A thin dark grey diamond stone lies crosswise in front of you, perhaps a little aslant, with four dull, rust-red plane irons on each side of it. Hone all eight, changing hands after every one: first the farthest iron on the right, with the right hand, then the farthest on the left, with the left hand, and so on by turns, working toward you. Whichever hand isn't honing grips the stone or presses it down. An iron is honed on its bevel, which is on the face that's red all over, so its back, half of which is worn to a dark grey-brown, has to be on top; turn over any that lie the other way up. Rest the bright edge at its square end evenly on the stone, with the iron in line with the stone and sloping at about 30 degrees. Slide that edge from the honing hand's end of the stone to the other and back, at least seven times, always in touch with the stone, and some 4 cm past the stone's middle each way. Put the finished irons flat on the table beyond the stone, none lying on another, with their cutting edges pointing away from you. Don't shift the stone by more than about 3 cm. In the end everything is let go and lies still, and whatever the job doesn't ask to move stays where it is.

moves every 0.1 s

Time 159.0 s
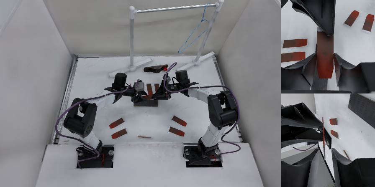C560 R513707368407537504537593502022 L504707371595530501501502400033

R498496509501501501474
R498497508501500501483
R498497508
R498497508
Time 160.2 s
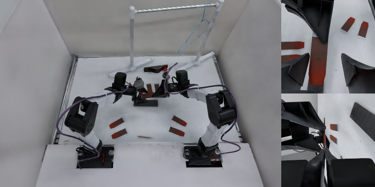C560 R511707371405530507531594515002 L506705371597524499501490400063

R502499493525496511498 L493506502470497490500
R502496494527496512498 L492506501469497490500
R503496495528496513498 L492507499469497489500
R503498495528496513498 L492507499469497489500
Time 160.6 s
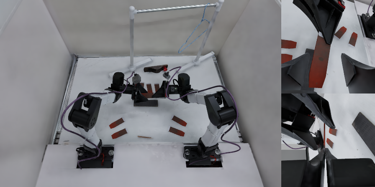C560 R511707371402518510520591537002 L505706372599514497502466406063

R504501495527496512498 L492506499469497489500
R504503494527497511498 L492502501470497489500
R504502493527497511498 L491501502470496489500
R504500494526498511498 L491500502473496490489
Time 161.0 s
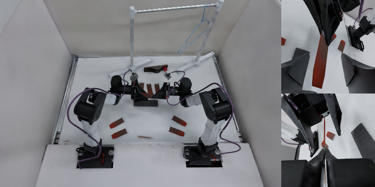C560 R511708370401505509509582557002 L505708373600503497499442418062

R504500494524498510498 L491499501475496491489
R505499494517499507498 L492498501482497494471
R505498494512500504498 L492499500488497496478
R505498494506501502498 L492501501492497498485
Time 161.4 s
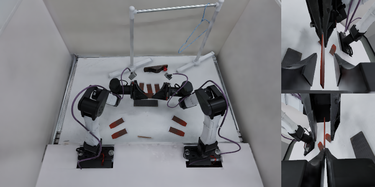C560 R511707370400496506501572569002 L505706372600496497495432427032

R505502495503502501498 L492505502494497499500
R504504496 L492508503494496500500
R504506496 L492510503494496501500
R504506497499503499498 L493510504495496501500
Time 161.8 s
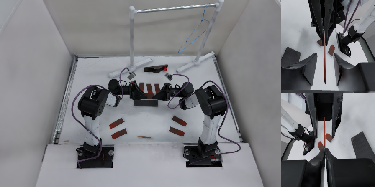C560 R512708368400496505501571571002 L503707372600495498496430429032

R502504500 L496507503497498501500
R501501502 L499504502
R500499504
R500499503
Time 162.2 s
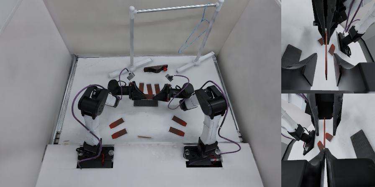C560 R512708368400496507502571570002 L502708373600496499497428430032

R500499502 L501500501500499500468
L501500501500499500468
L501500501499499500478
hold
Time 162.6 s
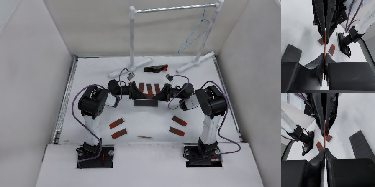C560 R512709369400496508503571570002 L502708373600496499497428430002

hold
R500498499
R500498499
hold
